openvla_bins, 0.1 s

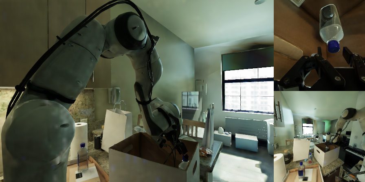R 252 346 734, 50 86 8, -22 3 98, 52. Camera 547, -1 -100 0

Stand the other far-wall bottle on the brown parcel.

128 129 128 128 128 128 149
